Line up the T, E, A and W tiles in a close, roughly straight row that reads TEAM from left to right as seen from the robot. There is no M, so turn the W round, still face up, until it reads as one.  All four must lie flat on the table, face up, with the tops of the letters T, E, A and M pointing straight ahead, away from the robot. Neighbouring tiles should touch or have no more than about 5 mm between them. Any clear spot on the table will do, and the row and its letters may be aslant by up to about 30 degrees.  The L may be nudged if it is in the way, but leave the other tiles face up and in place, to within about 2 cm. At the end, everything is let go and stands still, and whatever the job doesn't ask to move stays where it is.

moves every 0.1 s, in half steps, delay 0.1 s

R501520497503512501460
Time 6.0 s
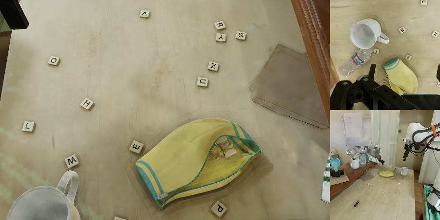C562 R458578306512597478506522597088e341486360

R500540496505522502460
R501566493508538503460
R504584489511548504463
R507596488512554503473
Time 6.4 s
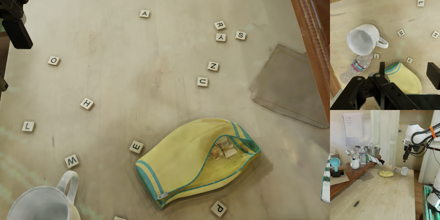C562 R457584306507598479519519596055e346484359

R509600487514556502483
R510600489514556502492
R510598489514558502500
R510598489513558500500
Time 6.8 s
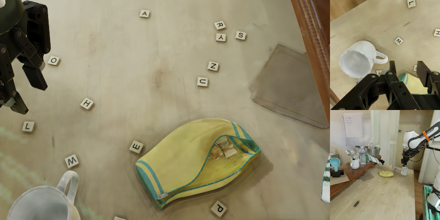C562 R457599305501599486544512589038e359480356

R511596486513558498500
R513596485513558498500
R510592484513556498500
R509570487508542498500
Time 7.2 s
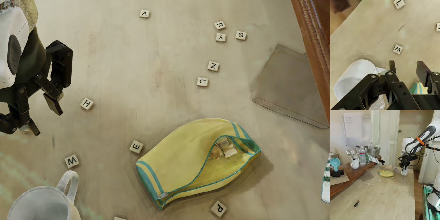C562 R458613304498600493567507574038e372478352

R510560484508538498500
R512548483507534497500
R512542483505532497500
R512538483505528497500
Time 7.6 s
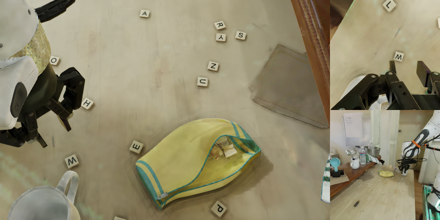C562 R458622304498600497578504563038e382478348

R511528486504522498500
R509524487503520496500
R509520487503518496500
R510520489503518496500
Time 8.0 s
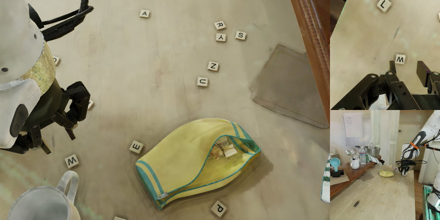C562 R458626303499600499583502556038e387479346

R508520489501516497500
R508520489501516497500
R508516489502514499500
R508512489502512499500
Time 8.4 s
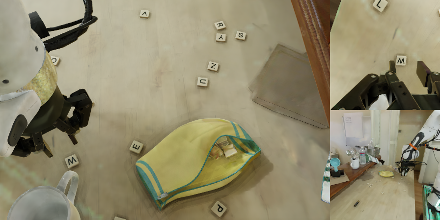C562 R458629303499600500586501551038e390480345

R508506489501508497500
R508502489501506497500
R507500492499506498500
R507498492
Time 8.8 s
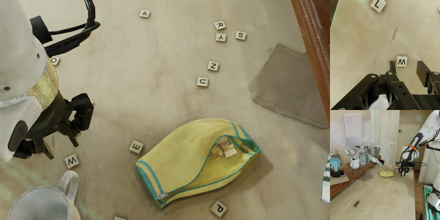C562 R458630302499600500587501549038e391480344

R507498492
R505498493
R505500496
hold
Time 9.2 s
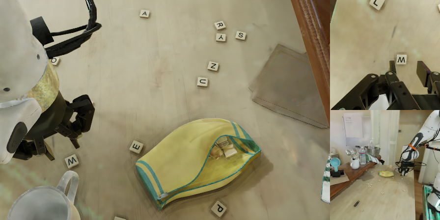C562 R459629301500600500588500548038e391480344

hold
hold
hold
hold
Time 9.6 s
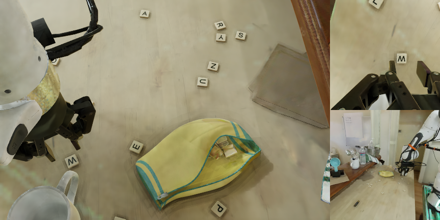C562 R459630301500600500588500547038e392480344

hold
R498510505
R494522510
R494532510
R492538511
R493536508
R493532508
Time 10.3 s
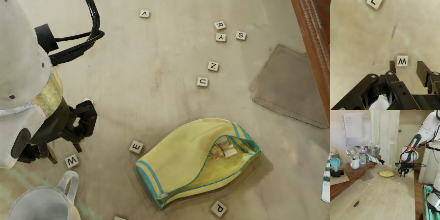C562 R459634302500600500589500546038e396481343

R495528507
R495518507
R496514506502494499500
R496512506502494499500
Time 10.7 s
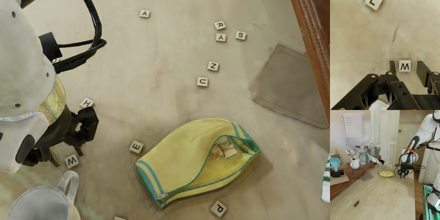C562 R459637302499600500589501545038e399482342

R498510505502494499500
R499508507502494499500
R499508507502492499500
R499506507500492500500
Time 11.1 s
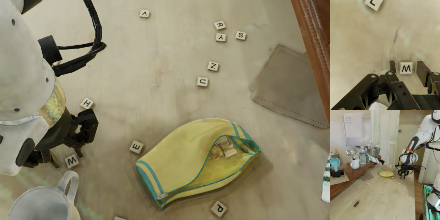C562 R458639302500600500589500545038e400483341

R501506506500492500500
R500506504500494500500
R500506504500494500500
R500504504500494500500
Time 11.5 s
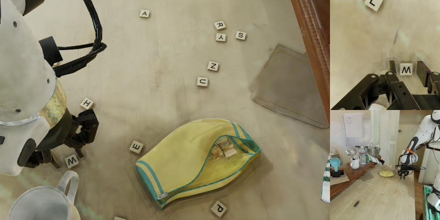C562 R458639302499600500589501545038e401483341

R500504504500494500500
R501502506502494499500
R501502506502494499500
R500500504
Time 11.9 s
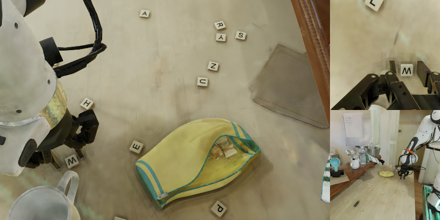C562 R459640302500600500589500546038e402483341

hold
hold
hold
hold
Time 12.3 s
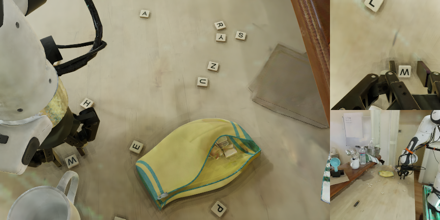C562 R459640303500600501588500548038e402483341

hold
hold
R498502501
hold
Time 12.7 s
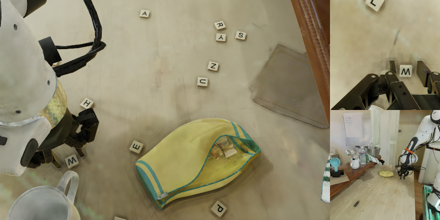C562 R458640302500600501588500547038e402483341

R498504501
R498504501
R498504501
hold
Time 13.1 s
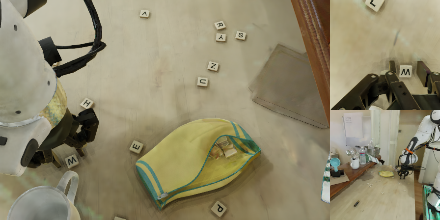C562 R458640302500600501588500547038e402483341

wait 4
R500502500
hold
R500504500
R500504500
hold
hold
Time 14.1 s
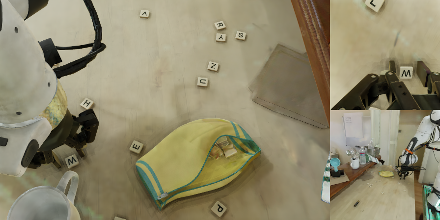C562 R458641302500600501588500547038e402483341

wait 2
R500496500
R500490500
R500490500
R500490500
R500492500498500501462
R500492500498500501462
R500494500498500501466
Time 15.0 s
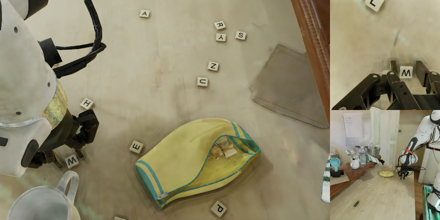C562 R459640302500600500588500547021e402483341

R498496501498500501475
R498496501500500500482
R498496501500502500483
R498482501500502500482
